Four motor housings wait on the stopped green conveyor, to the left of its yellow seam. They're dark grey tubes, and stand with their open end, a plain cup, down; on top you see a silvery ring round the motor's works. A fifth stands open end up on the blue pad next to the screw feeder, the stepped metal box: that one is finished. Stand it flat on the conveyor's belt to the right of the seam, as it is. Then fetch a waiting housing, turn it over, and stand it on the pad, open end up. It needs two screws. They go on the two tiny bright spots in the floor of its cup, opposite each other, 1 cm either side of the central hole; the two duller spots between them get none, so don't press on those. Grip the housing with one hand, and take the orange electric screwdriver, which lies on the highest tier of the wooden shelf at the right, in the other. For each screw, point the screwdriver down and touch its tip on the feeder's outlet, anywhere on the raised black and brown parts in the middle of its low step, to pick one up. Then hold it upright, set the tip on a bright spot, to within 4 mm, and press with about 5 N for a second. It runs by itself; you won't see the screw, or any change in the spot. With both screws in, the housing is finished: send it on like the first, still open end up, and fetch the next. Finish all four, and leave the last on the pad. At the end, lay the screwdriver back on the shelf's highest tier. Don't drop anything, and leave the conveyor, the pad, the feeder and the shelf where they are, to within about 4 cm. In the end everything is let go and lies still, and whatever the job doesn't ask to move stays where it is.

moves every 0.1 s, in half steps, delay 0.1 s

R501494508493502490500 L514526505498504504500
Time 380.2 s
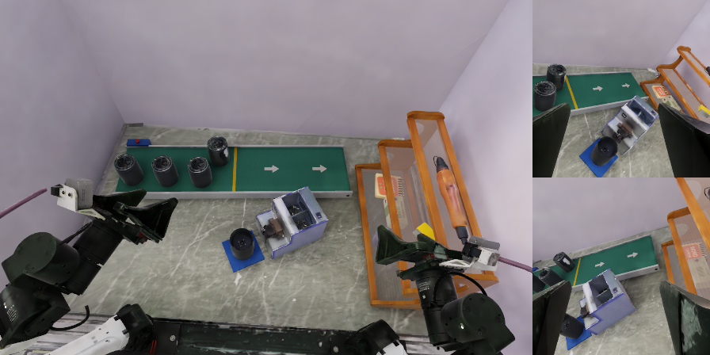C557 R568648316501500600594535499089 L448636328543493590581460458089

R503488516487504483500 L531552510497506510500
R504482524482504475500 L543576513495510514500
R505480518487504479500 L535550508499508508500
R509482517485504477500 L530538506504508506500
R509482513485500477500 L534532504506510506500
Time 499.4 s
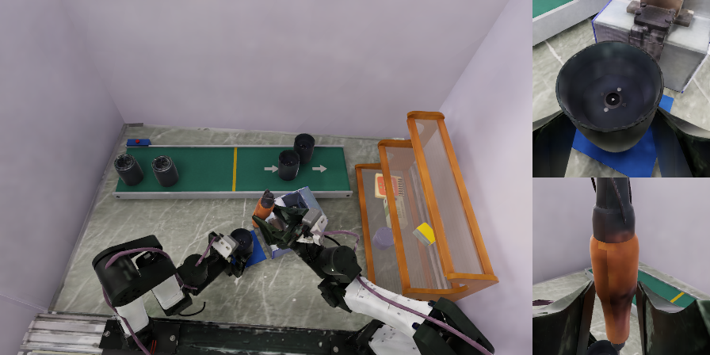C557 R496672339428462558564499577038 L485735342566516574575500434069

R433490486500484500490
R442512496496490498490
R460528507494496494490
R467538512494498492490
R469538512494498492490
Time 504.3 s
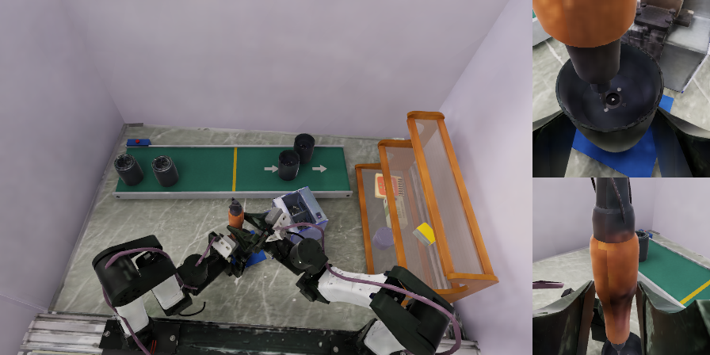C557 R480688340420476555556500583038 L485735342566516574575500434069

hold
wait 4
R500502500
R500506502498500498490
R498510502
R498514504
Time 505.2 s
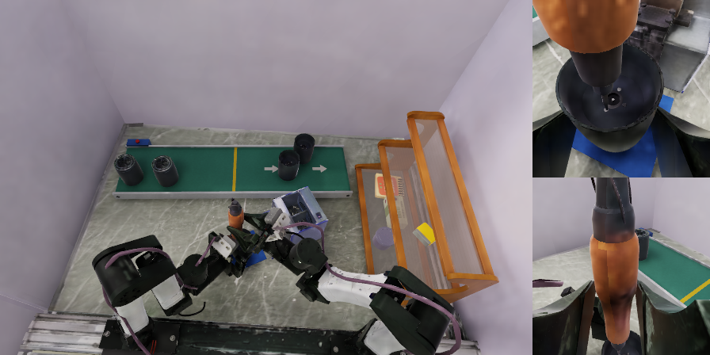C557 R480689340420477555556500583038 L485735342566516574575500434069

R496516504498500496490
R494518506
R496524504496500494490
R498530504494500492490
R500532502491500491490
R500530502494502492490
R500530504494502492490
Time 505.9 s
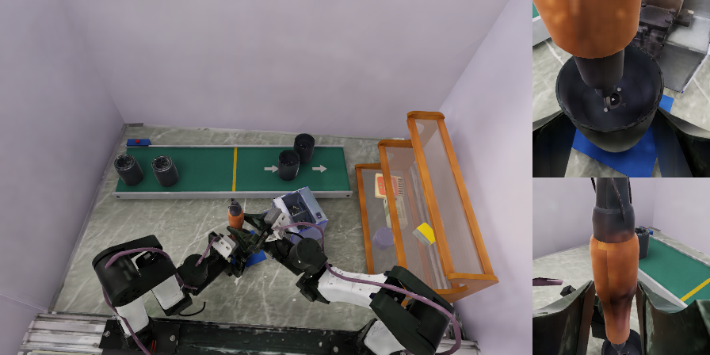C557 R480689340419478555556500583038 L485735341566516574575500434069

R500530504494500492490
R500530502494500492490
R500530502494500492490
R500530502494500492490
R500530502494500492490
R500528502494500492490
R500528502494500492490
R500528502494500492490
R500528502494502492490
R500526502494502492490
R500526502494502492490
R500526502494500492490
R500526502494500492490
R500526500494500492490
R498526500494500492490
R500524502494500494490
R500524500494500494490
R500524500496500494490
R500524500496500494490
R500524500496500494490
R500522500496500494490
R500522500496500494490
R500522500496500494490
R500520500496500494490
R500518500496500494490
R500518500496500494490
R500518500496500494490
R500518500496500494490
R500518500496500496490
R500518500
R500518500
R500518500496500496490
R500518500496500494490
R500518500496500494490
R494486504502500502490
R489458509509500509490
R487448511509500511490
R489422511513500517490
R492394506519500521490
R506368496526500526490
R517342487530500534490
R519344485530500534490
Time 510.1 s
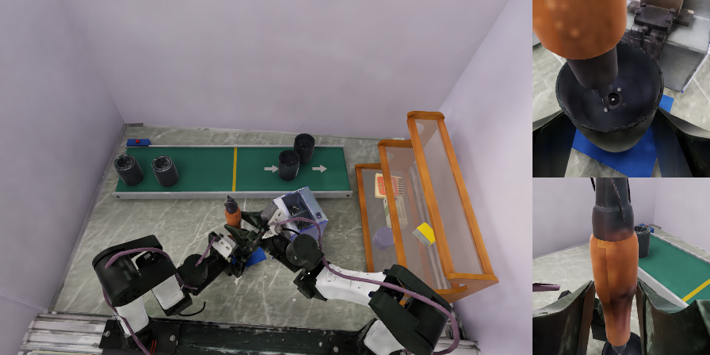C557 R478689341419481555556501583038 L485735341566516574575500434069

R519344485532500536490
R517344487532500538490
R515344487535500540490
R515344489535500540490
R515344487535500540490
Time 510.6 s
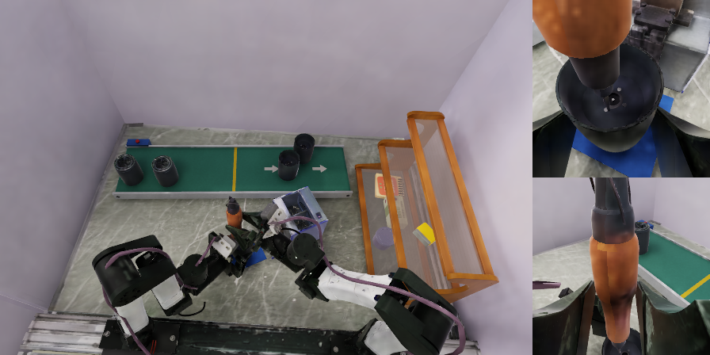C557 R479689341419483556556501583038 L485735341566516574575500434069

R515346489535500540490
R515348489535500540490
R513350491535502542490
R513354489535502542490
R529352476537500542490
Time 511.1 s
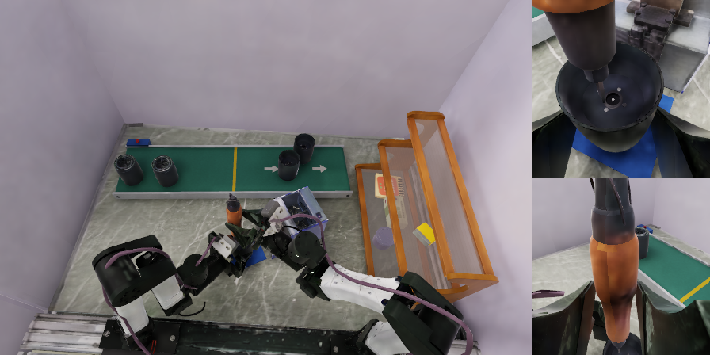C557 R479684341419480556556501583038 L485735341566516574575500434069

R544354463537500542490
R544370461535500540490
R559378482526502530490
R568398506517502519490
R569416520509500509490
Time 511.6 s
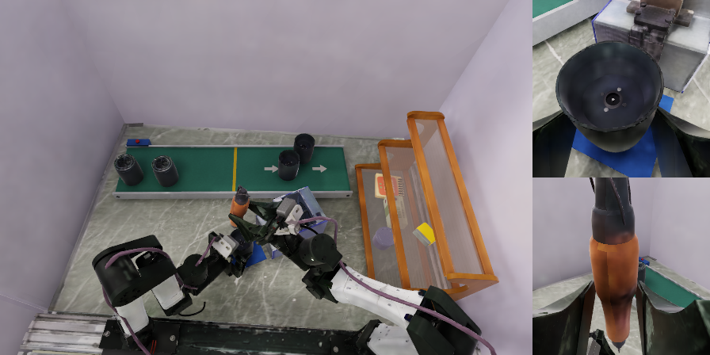C557 R484667338422465553556499583038 L485735341566516574575500434069

R578428535504500506490 L500476502
R572436535502498504490 L498456504
R564452530500494500490 L498444506
R562466528498492498490 L493458514493504510490
R562472528498490498490 L489494523482510525490
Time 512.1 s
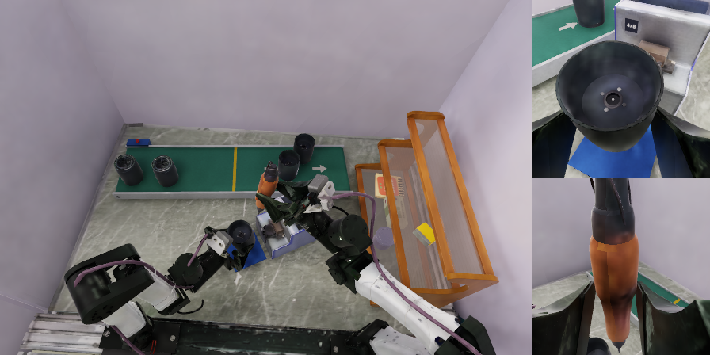C557 R500657347425469558561501579038 L486719343566499575575497434069

R564474530500490498490 L488514529474514536490
R541472517504490502490 L491546515470516538490
R539472518506490502490 L497560518470524538490
R541474519508490499490 L498570530468528538490
R556474529508492497490 L495560548470532536490
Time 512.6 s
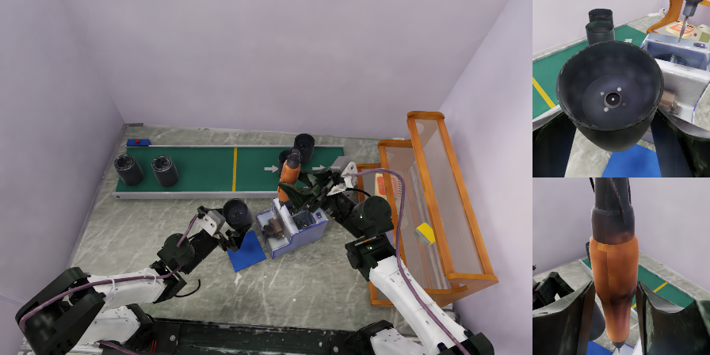C557 R512658353422478559560505580038 L484704351568496573573499431069

R548474529510496499490 L496554536472526530490
R521480519510496501490 L502558534472532528490
R496490506510492503490 L504572536470534526490
R488494505508492503490 L501574554470538526490
R493492508510496503490 L495570540471528522490
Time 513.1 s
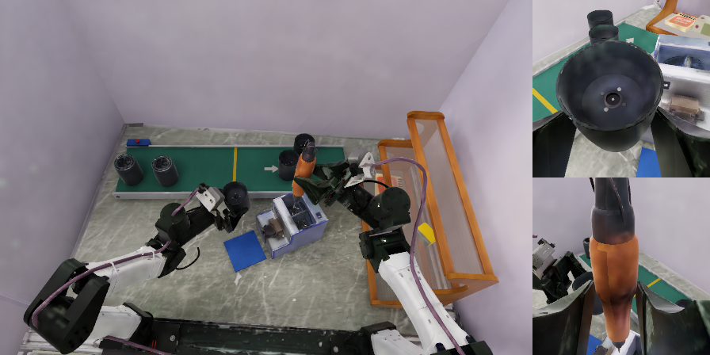C557 R520655356421480558559504581038 L482702364576501565565504424069

R495492512510498503490 L500566538473532520490
R497488512512500505490 L504564538473534516490
R498478506514500505490 L506564556473536516490
R500468498518500505490 L499566540471528516490
R502464494518502505490 L500566538469528514490
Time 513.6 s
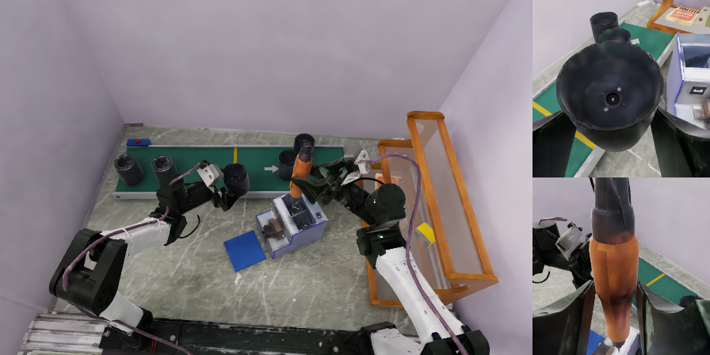C557 R519659358420482558558507581038 L481702379583503555555507417069

R502470494516502503490 L510564537469530514490
R502478494512502503490 L518562555469534512490
R502486496508502501490 L510568535467526512490
R502492496 L510570533465526512490
R500500498 L520568533465528512490
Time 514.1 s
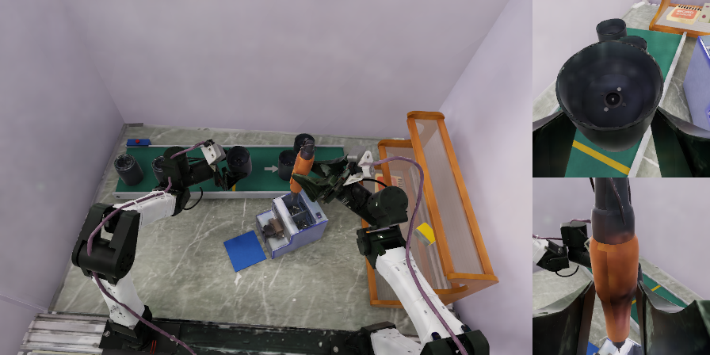C557 R519654357421476556558502582038 L483702393589504545544511411069

L531562552465532512490
L520566533465524512490
R502504500 L525572522461524513490
R504504502 L535574518459524513490
R504508504 L548566537463528512490
